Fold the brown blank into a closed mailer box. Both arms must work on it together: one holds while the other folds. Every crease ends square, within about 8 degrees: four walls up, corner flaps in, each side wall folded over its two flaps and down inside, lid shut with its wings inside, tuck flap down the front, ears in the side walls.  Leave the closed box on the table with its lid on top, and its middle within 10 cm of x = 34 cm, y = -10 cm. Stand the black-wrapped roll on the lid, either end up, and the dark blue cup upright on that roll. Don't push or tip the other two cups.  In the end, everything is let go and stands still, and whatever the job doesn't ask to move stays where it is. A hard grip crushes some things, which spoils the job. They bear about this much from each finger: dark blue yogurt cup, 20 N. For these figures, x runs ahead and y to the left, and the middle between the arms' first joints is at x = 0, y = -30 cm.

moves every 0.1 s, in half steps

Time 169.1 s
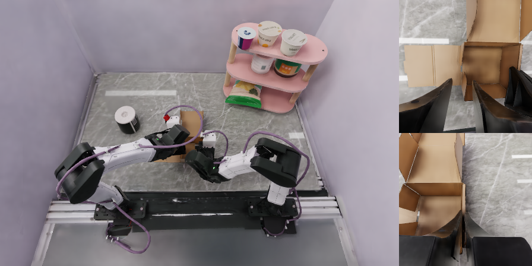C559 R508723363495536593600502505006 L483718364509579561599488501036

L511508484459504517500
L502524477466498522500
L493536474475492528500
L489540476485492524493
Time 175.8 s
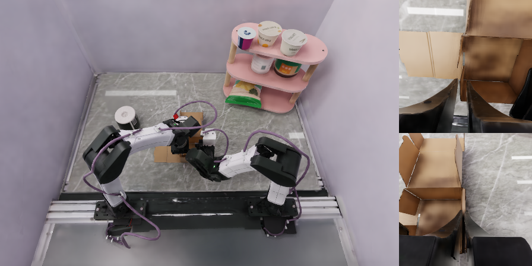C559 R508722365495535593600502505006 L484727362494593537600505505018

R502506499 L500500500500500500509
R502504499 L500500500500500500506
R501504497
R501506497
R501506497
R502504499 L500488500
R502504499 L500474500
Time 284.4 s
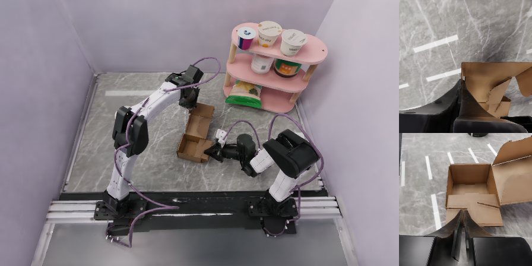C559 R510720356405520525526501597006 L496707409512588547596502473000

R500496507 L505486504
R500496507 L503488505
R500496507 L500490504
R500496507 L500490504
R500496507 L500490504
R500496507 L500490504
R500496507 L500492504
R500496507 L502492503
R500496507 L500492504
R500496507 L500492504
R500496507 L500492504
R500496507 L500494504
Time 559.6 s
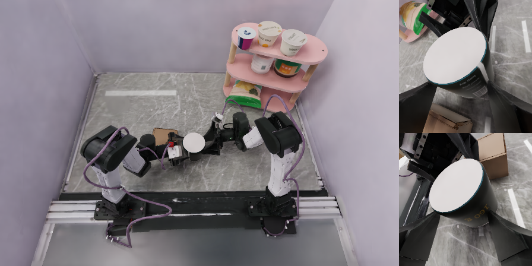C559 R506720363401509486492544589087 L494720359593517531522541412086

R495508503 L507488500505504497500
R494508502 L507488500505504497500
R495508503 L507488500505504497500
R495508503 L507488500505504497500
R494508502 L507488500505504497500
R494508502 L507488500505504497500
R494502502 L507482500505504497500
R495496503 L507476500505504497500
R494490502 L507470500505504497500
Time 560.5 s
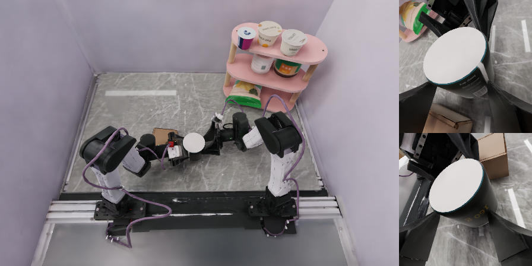C559 R506720363401509486491545589087 L494720359593518531521541411086

R495484503 L508464502504504495500
R496478505 L509460504506504494500
R497472507 L510456505507504493500
R496470509 L512454507509504492500
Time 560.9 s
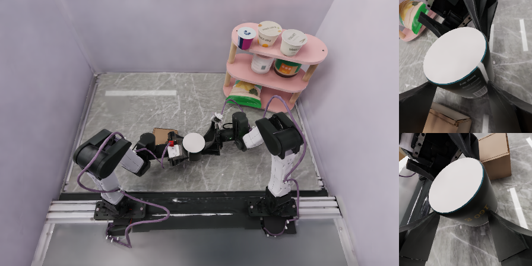C559 R506719362402509485491546588087 L493718358593520530521540411086

R496470509 L510454508509504492500
R495476510 L510460508509504492500
R496480512 L510464508509504492500
R496484512 L510468508509504492500
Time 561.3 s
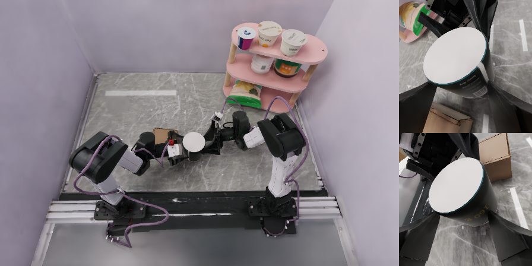C559 R506717362402509485491546588087 L493717358593520530520540410086

R496484512 L510468508509504492500
R496484512 L510468508509504492500
R496484512 L510468508509504492500
R496484512 L508468509509504492500
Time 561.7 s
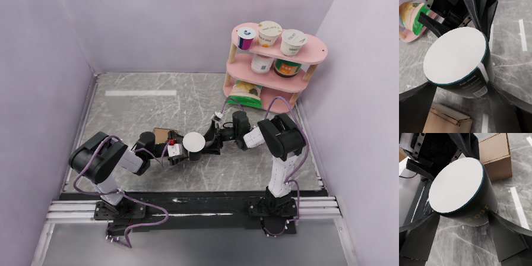C559 R506717362402510485491547588088 L494717358593520530520539410086

R496484512 L508468509509504492500
R496484512 L510468508511504491500
R496484512 L510468508512504492500
R496484512 L508468509512504492500
R496484512 L508468509511504491500
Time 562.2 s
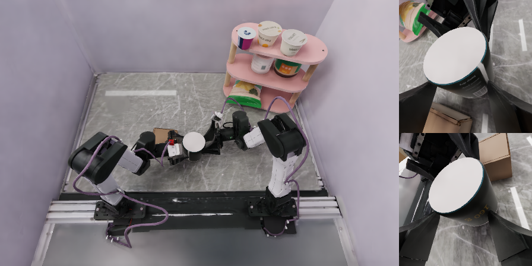C559 R506717362402510485492547588088 L494717358593520530520539410086

R496486512 L508470509511504491500
R496486512 L508472509510504494500
R496486512 L510470508510504494500
R496486512 L510470508509504492500
R496486512 L510472508511504491500
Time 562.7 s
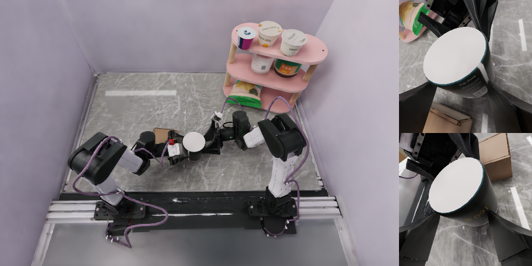C559 R506717362402510485492547588088 L494716358593521530520539410086

R496486512 L510472508512504492500
R496486512 L508472509512504492500
R496486512 L510472508512504492500
R496486512 L508472509511504491500
R496486512 L508472509511504491500
R496486512 L510472508512504492500
R496486512 L510472508512504492500
R496486512 L510472508511504491500
R496486512 L508472509511504491500
R496486512 L508472509512504492500
R496486512 L508472509512504492500
R496486512 L510472508512504492500
R496486512 L510472508511504491500
R496488512 L510472508511504491500
R496486512 L510472508512504492500
R496478512 L508462509512504492500
R494468513 L507454507511502491500
R493460512 L505444508511502491500
R493454512 L505440508510502494500
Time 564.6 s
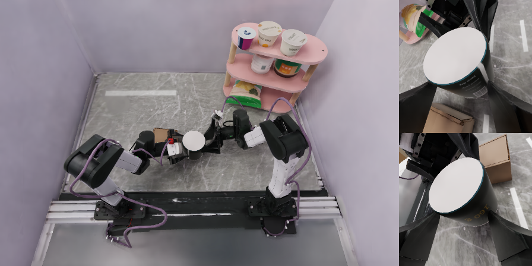C559 R506714362401509486491546588088 L493713359593519531521540411086

R493458512504500502500 L505444508507504493500
R492462510 L505448508506504494500
R492466510 L504452507506504494500
R493466507 L505452504504504495500
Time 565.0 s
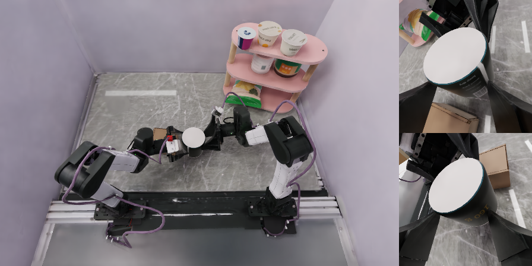C559 R506709363401509486491545589088 L493708359593518531522541411086

R488466508 L500452504504504495500
R485466507500498500500 L499452506504504495500
R481468507 L494456506504504495500
R482470505 L493458504504504495500
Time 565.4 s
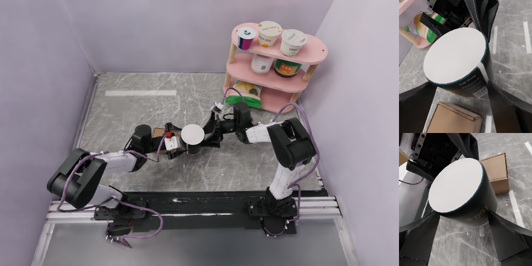C559 R505704364401509485490544589088 L492703360593518533523542412086

R481472503 L494460502504506495500
R481472503 L494460502504506495500
R485480502 L498468501503506498500
R488488503 L501476502503506498500
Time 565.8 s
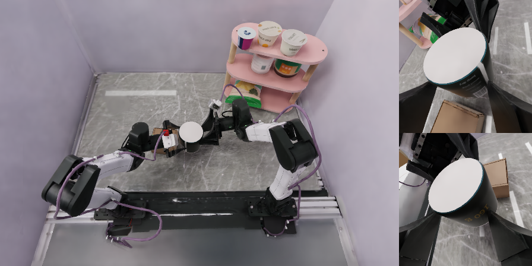C559 R503700365402509485490544589088 L491699361593518533524541412086

R491496501 L504482500503506498500
R491500501 L504486500505506497500
R491498501 L504486500505506497500
R492498503 L506486501505506497500
R491498501 L506486501505506497500
R492498503 L506486501505506497500
R492498503 L506484501505506497500
R492498503 L506484501507506496500
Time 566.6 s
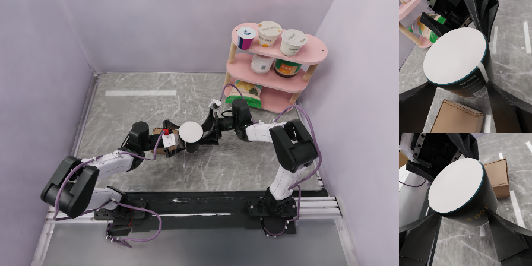C559 R503700364402509485490545589088 L491699361593518533524541412086

R492498503 L506486501507506496500
R492498503 L506484501507506496500
R492498503 L506484501507506496500
R492498503 L506484501507506496500
R492498503 L506484501507506496500
R480498506500498500500 L493486504507506496500
R469498508500496500500 L483486506507504496500
R458500513 L472488508507504496500
R454504513498494501500 L468492509505502497500
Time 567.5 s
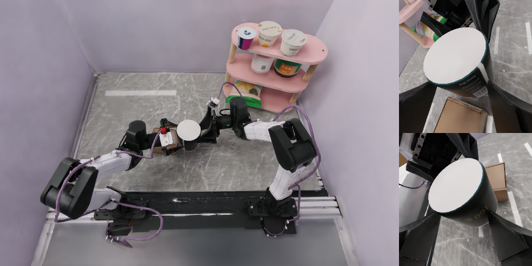C559 R500698366402509485490544590088 L488698362592517534525542413086

R453512509496492500500 L467500504
R452514507496492500500 L466502503502502499500
R452514507496492500500 L465502501
R451514505497492499500 L467504500503502498500
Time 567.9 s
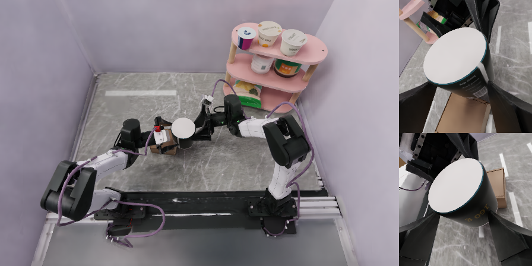C559 R495698369402509483488544589088 L482698364592517537527542413086

R453516504497492499500 L466506498
R453518504496492498500 L466508498503502498500
R453520501494492499500 L466510495
R458522498493492497500 L471512492
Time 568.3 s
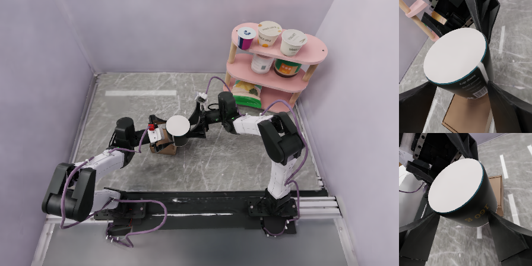C559 R489698371402508481486542590088 L477697367591516539529543415086

R462526493492492498500 L476516489
R473526491492494498500 L485516488
R473526491491494496500 L487516487497504499500
R473524491493494497500 L487514487
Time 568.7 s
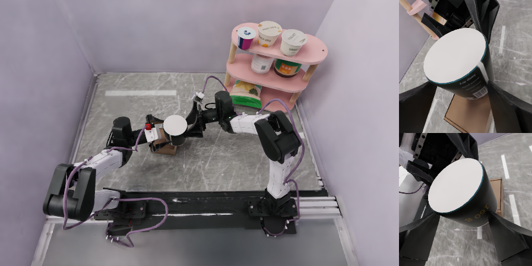C559 R487698372402508480485542589088 L475697367591515539530543415086

R470524493493494497500 L482514490
R468526494492494495500 L481516489
R473526491491494496500 L487518487
R479526490491496496500 L493516485497506499500
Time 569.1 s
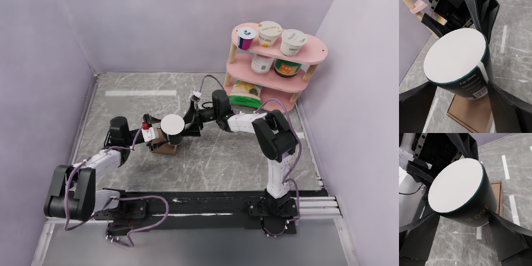C559 R484698373403508479484542589088 L472697368590515540531543415086

R485526488491496496500 L498516485497506499500
R485524488492496495500 L499516484497506499500
R485524488492496495500 L499516484497506499500
R485524488492496495500 L499516484497506499500
R485524488492496495500 L499516484497506499500
R486524490492496495500 L499514484499506498500
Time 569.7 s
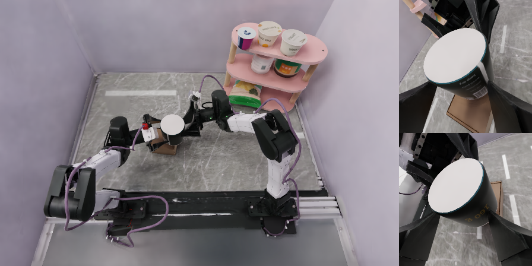C559 R484698373403508479484542589088 L472697368590515540531543415086

R485524488493496497500 L499514484499506498500
R485524488493496497500 L500514486499506498500
R486524490493496497500 L500514486499506498500
R486524490493496497500 L499514484499506498500
R486524490493496497500 L499514484499506498500
R485524488493496497500 L499514484499506498500
R485524488493496497500 L499514484499506498500
R477526491493496497500 L490516488
R467526493493494497500 L481518489499504498500
R459528495493494497500 L473520491
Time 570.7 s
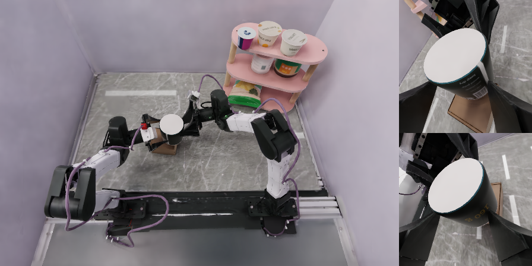C559 R482698373403508478483541589088 L470697368590515541531544416086

R457530496491492496500 L470522491497502499500
R458534494491494496500 L472524489
R458534494490494495500 L473526487
R467534490490494495500 L481524486494504499500
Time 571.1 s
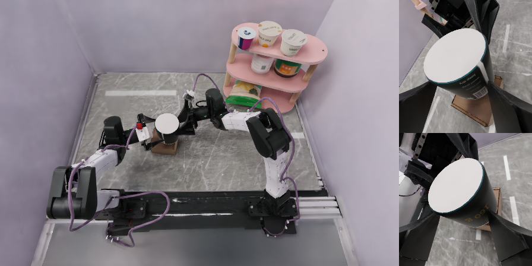C559 R478699375403508476482541589088 L466698369589515543533544417086

R469532492490494495500 L482522487494504499500
R473532491490494495500 L486522485494504499500
R470532491490494495500 L484524486494504499500
R470532491490494495500 L484524486494506499500
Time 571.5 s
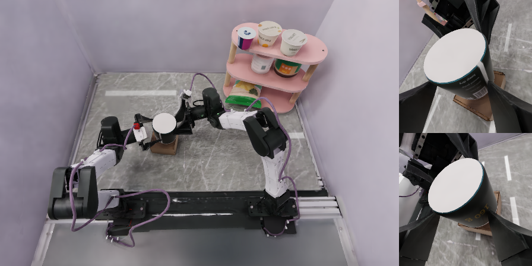C559 R475699375403508475480541589088 L463698370588515544534545417086

R470532491490496495500 L484524486494506499500
R469532492490496495500 L484524486493506497500
R475530490490496495500 L489522486493506497500
R480528491488496493500 L494520487493506497500
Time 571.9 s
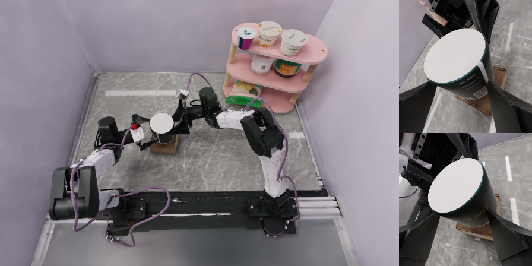C559 R472699376404507474479540589088 L461698370588515545535545418086

R485530488488498493500 L499520484493508497500
R488530489488498493500 L502520485493508497500
R488528489490498495500 L502520485493508497500
R488528489490498495500 L502520485493508497500
R488528489490498495500 L502520485493508497500
R488528489490498495500 L502520485493508497500
R488528489490498495500 L502520485493508497500
R488528489490498495500 L502520485493508497500
R488528489490498495500 L502520485493508497500
R488528489490498495500 L502520485493508497500
R488528489490498495500 L502520485493508497500
R488528489490498495500 L502520485493508497500
R488528489490498495500 L502520485493508497500
R488528489490498495500 L502520485493508497500
R488534489490498495500 L502526485493508497500
R487540487490498495500 L501530483493508497500
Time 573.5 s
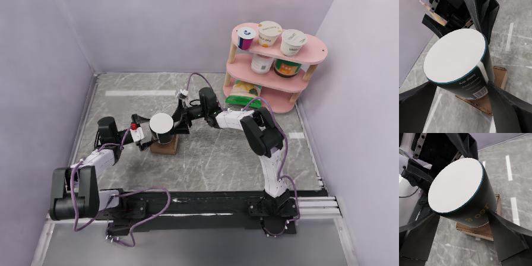C559 R472700376404508474479541589088 L461699370588515545535545418086

R489544486490498495500 L503536482493508497500
R489548486490498495500 L503538482493508497500
R489548486490498495500 L501540480495508496500
R489550483491498496500 L503542479495508496500
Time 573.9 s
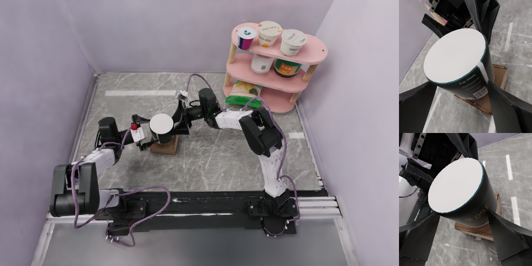C559 R472702376404508474480541589088 L460701371588515545535545417086

R489550483491498496500 L503540479495508496500
R491546482491498496500 L504538476495508496500
R491544482490498495500 L504536476495508496500
R492544479490496495500 L504536476495508496500
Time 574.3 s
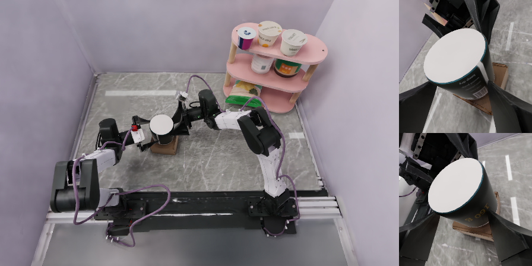C559 R472703376404508474480541589088 L460702371588515545535545418086

R492546479490498495500 L505538475493508497500
R492546479490496495500 L505538475493508497500
R492544479490496495500 L505534475493508497500
R492540479490496495500 L505532475493508497500
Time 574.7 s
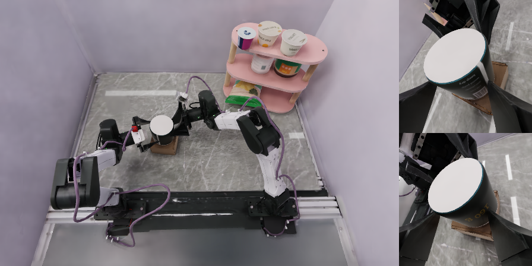C559 R472705376404508474480541589088 L460704371588515545535545418086

R492538479490496495500 L505528475493508497500
R492536479491496496500 L505528475493508497500
R492536479491496496500 L505528475493508497500
R492536479490496495500 L505528475493508497500
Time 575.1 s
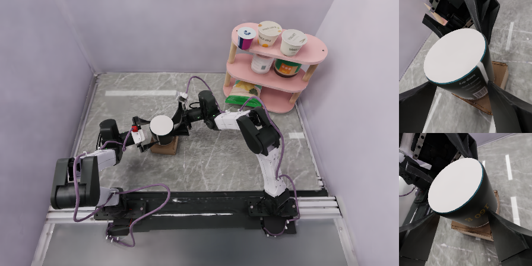C559 R472705376404508474480541589088 L460704371588515545535545418086

R492536479490496495500 L504528473493508497500
R492536479490496495500 L504528473493508497500
R492536479490496495500 L505528475493508497500
R492538479490496495500 L505528475493508497500
R492536479490496495500 L505528475493508497500
R492536479490496495500 L505528475493508497500
R492536479490496495500 L504528473493508497500
R492536479490496495500 L504528473493508497500
R493538478490496495500 L504528473493508497500
R500500500500500500500 L500500500500500500500
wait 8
R500504500 L499504498
R502506499 L497506499
R504508500 L496508498
R504510500 L493510497
R507510500 L491510496
R510510501 L491510496
R513510501 L488510496
R515510502 L485510495
R521510503 L479510492
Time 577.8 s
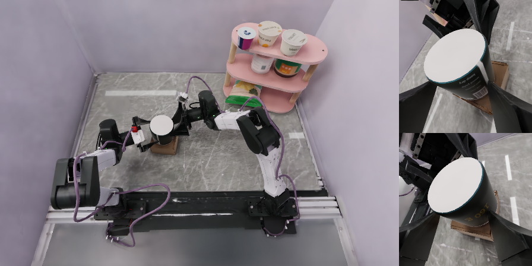C559 R472705377404508474480541589088 L460703371588514545534547418086

R527510504 L474510493
R532508506 L470512491
R538508507 L467516490493496500500
R541504509 L466524491486494500500
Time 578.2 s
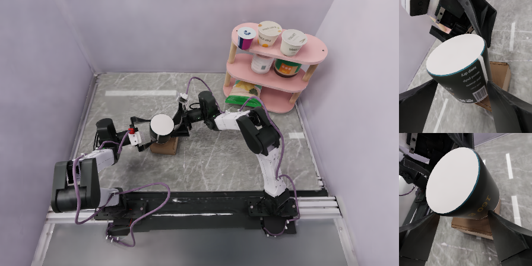C559 R472706376404509474480543588088 L459700370590511542530553421086

R543500511 L463532490480492499500
R545494514 L460536493477488498500
R546492513 L459544491473486498500
R541490509505498504500 L465548489471486499500
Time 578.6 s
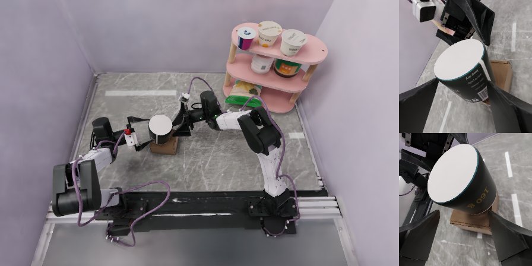C559 R474707377403509476482544588088 L456698369591509540529556422085

R537490505505496504500 L471550492471486499500
R532490501503494505500 L476550492470486498500
R529490501503494505500 L477552493470486498500
R529492501503494505500 L477552493468484499500
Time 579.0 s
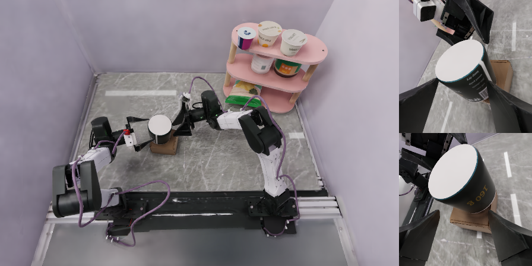C559 R475707378403510476483543588088 L456698369591509540528557423085

R529490501503494505500 L477552493468484499500
R527490502503496505500 L479550492470486498500
R517490501505496504500 L486546493473488498500
R506492498504496502500 L493538493477492498500
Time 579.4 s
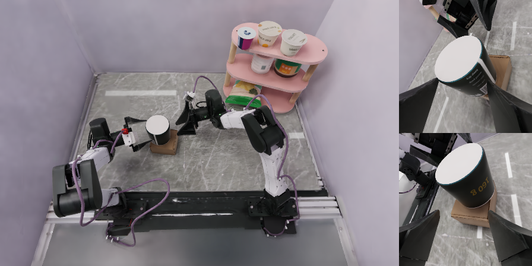C559 R479706378403508475481543588088 L453700370589512544532552421085

R498496497 L499532491483496499500
R496500498 L501528490485498498500
R496502500 L502524489485498498500
L502522489486498497500
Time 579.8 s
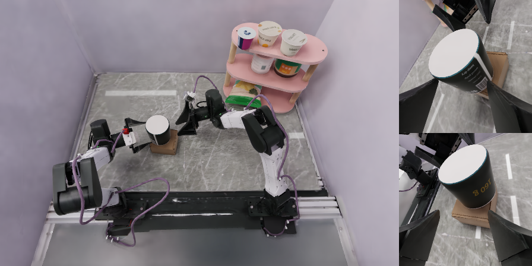C559 R479705378404508474479541589088 L453704369588515545534546418085

L501506494
L499486506507500500500
L498480508510502501500
L501482509511502502500
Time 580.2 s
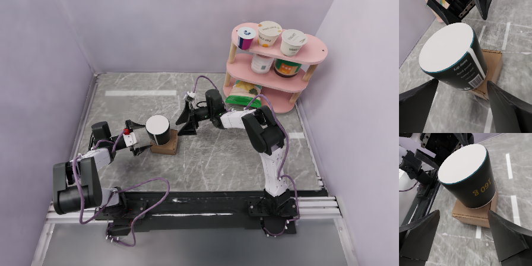C559 R479705378404508474479542589088 L453706368588516545535541416085

R498500504 L501482509513502501500
R498500504 L501482509511502502500
L498482508511502502500
L499484506508502502500
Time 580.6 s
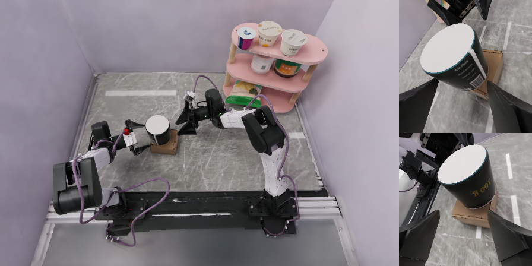C559 R479705378404508474479542589088 L453706368588516545535543417085

L499486506507502500500
L500488504507502500500
L501494502
L501496502
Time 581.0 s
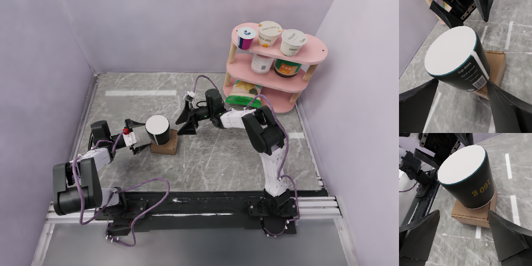C559 R479705378404508474480542589088 L453704369588515545534545418085

hold
hold
hold
hold
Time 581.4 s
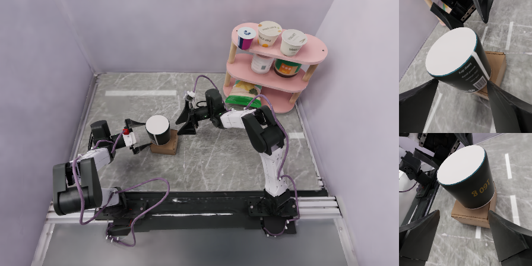C559 R479705378404508475480542589088 L453704369588514545534546418085

hold
hold
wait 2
R522482505 L493510500491498496500
R543464511 L486518500484496494500
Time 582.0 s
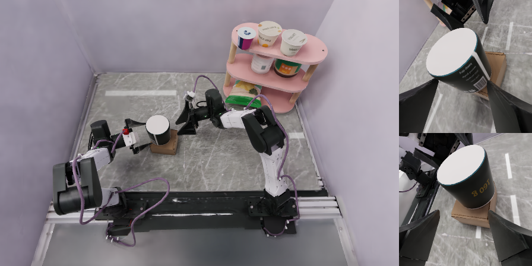C559 R479705378404509475480543588088 L453704369589514544534546418085

R556444514503506501500 L487526501471494488500
R565422516510510501500 L490532504458492482500
R558408513519522500500 L499534506448492478492
R549416502521530496500 L503532508444490476492
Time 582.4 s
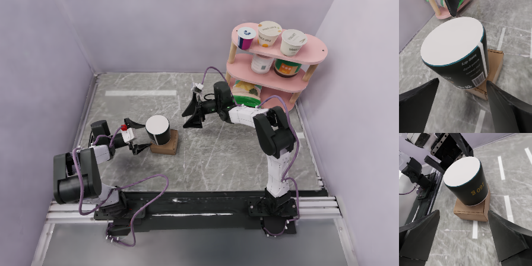C559 R487694382402509482487537592088 L452708370588515544539529413080

R539434499520540490500 L502526511446488475490
R537446505520546487500 L502524511446488475500
R537450514519550485500 L505516511459490481500
R536452515521552484500 L510508512474492488500
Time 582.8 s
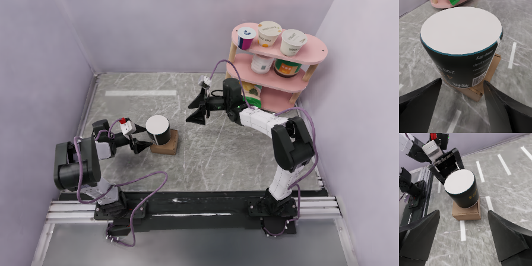C559 R492681382401513504507526596088 L452711372588515544544504410074

R536452515521552484500 L515500512487494494500
R534454512521552484500 L518500513492496498500
R535458513519552485495 L515504509493494500500
R536460515519552485495 L513508506494492502500
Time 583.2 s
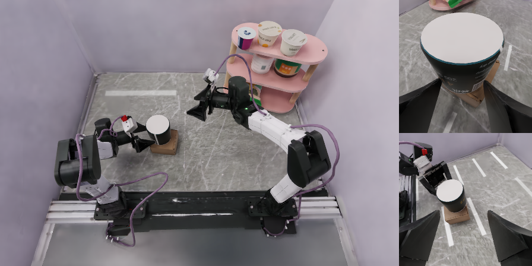C559 R495669383405515528530513594085 L454710373589514543543501410074

R541462519518554484500 L513508501494492502500
R543462522516556485500 L513510499494492502500
R549464533510558486500 L515512493492492503500
R554460544505560490500 L516516488492492503500
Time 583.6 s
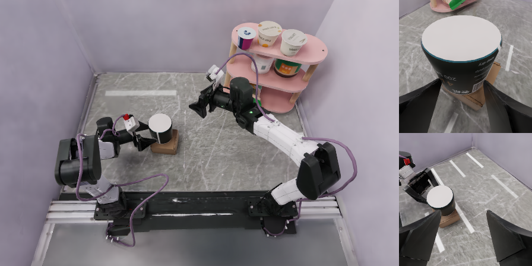C559 R500663385415518551552505585083 L456709374589514544544502410074

R561454554503562493500 L516516485491494501500
R562444556502564496500 L516514485493494500500
R561442551501562497500 L515512486493494500500
R561438547500562500500 L514512484493494500500
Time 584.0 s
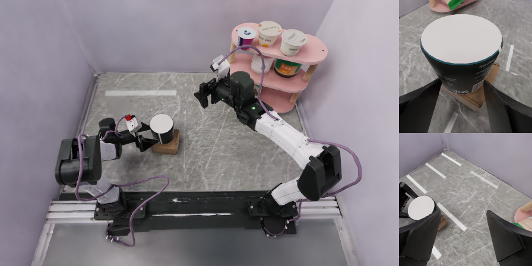C559 R507655392433519572573501568083 L458709373589514544544502410074

R562440546498562501500 L506514484491494501500
R562448546496564500500 L498514482491494501500
R562458548494564499500 L487512480491494501500
R560468549492564498500 L479512475491494501500
